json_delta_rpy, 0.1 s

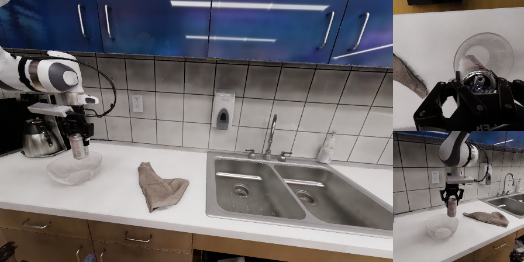R 543 193 196, 1 3 -100, 3 100 3, 58. Camera 34 -348 461, 95 7 -31, 9 -99 6

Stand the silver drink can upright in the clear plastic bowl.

{"arm": {"position": {"x": 1.0, "y": 5.6, "z": -2.6}, "grip": 0.20}}
